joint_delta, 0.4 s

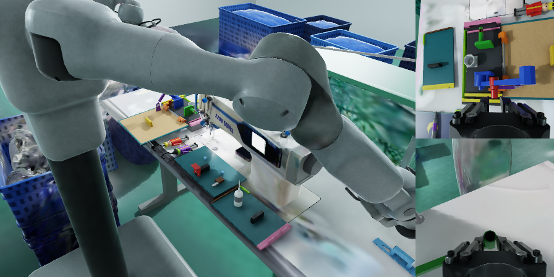R joints 24 27 -113 49 136 -4 2, 592 -748 72, 60 -35 -72, -50 -86 -1, 23. L joints -10 -15 57 -102 -8 18 54, 454 331 149, 24 -24 -94, -97 1 -25, 21. Camera -124 -763 711, 50 65 -58, 80 -61 0

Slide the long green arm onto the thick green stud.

R555468489543472490521477 L500500500500500500500499
